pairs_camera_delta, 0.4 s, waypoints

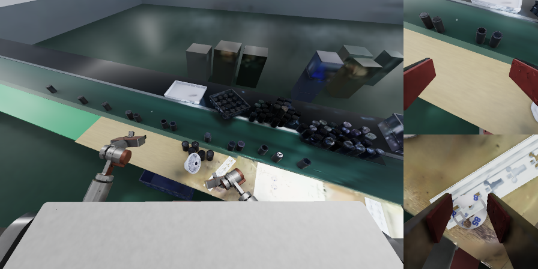R 86 326 929, -10 28 95, 96 -21 16, 39. L -421 19 866, -1 -20 98, 100 -4 0, 84. Base. Camera 1005, 0 -59 -81

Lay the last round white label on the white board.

R: position x=+7 y=-11 z=-45 rotation rx=-0.1 ry=+0.2 rz=-0.2 grip=-4 | L: rotation rx=+0.0 ry=+0.0 rz=+0.0 | base forward=+0 left=+0 turn_left=+0.0
